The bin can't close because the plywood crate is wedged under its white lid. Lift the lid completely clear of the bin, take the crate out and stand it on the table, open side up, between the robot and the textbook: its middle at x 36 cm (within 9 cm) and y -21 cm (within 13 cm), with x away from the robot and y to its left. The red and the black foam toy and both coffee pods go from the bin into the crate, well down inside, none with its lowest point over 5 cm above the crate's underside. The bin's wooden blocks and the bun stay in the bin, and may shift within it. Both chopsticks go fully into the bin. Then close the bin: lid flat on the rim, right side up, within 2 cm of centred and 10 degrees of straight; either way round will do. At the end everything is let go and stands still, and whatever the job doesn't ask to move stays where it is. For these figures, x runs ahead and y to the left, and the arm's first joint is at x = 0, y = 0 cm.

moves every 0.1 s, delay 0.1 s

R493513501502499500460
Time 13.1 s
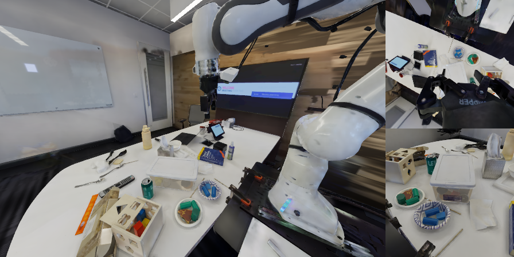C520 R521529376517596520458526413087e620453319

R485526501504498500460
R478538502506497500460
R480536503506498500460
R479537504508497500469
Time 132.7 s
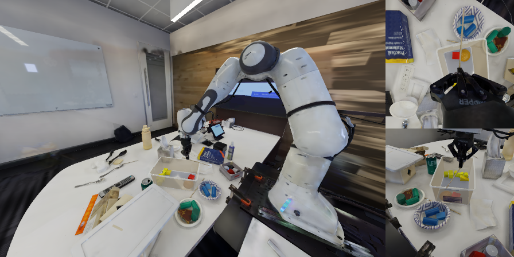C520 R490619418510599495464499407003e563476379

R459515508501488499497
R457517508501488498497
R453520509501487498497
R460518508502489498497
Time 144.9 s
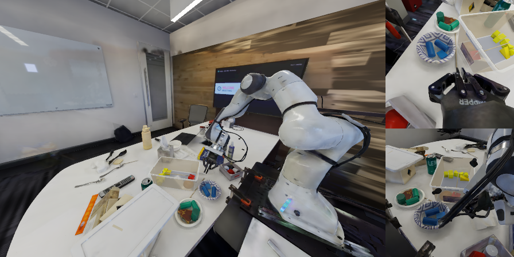C520 R526649417457574448416489554012e588497409

R492520490
R493519493
R492516496
R491515498
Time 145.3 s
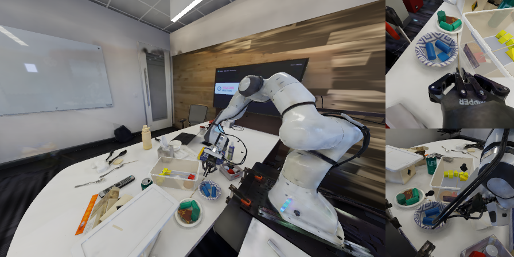C520 R525653413458574447416491553012e586499409

R491515498
R491513499
R491513499
R490514499
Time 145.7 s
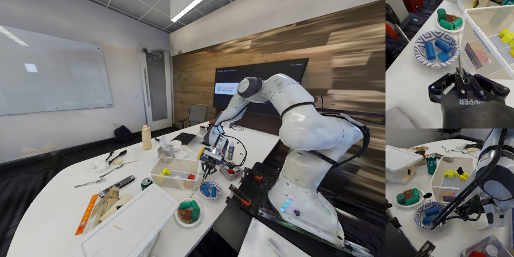C520 R525656412458574447416491553012e585501410

R491512500
R491510501
R492508501
R493507502
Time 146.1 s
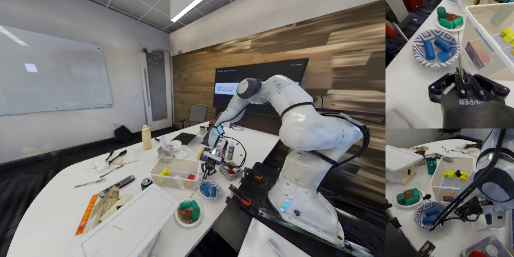C520 R524657412459574447416491553012e585502410

R493506502
R493506501
R494505501
R496504500
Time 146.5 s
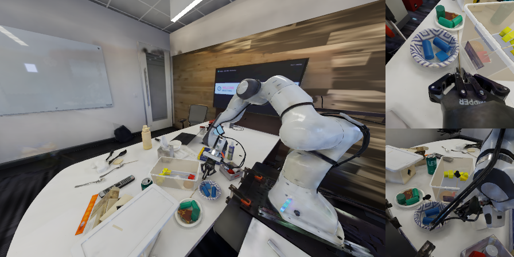C520 R523658412458574448416490553012e585503411

R498502501
hold
hold
hold
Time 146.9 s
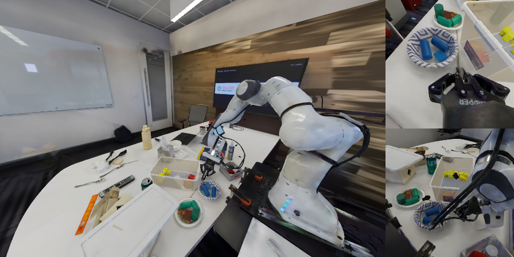C520 R522659412457574448416489554012e585504411

hold
hold
hold
hold
